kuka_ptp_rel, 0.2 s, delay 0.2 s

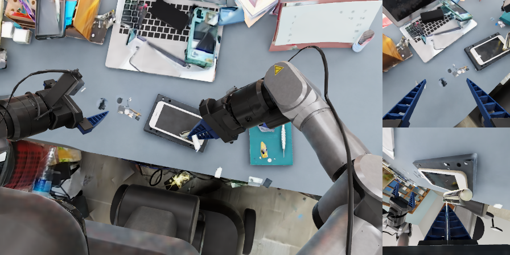R joints -43 -43 62 -64 58 -70 116, 238 -59 80, -40 73 -55, -52 -68 -52, 2. L joints 0 71 -39 -127 -149 -34 -111, 287 214 98, 46 -36 -81, -61 -79 0, 100. Camera 183 -169 863, 9 15 -98, 17 -98 -13

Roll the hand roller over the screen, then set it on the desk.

R: PTP_REL {A1 -0.05, A2 1.09, A3 0.02, A4 2.28, A5 0.00, A6 -0.47, A7 -1.27}
R: GRIP(0.0)
L: GRIP(101.0)
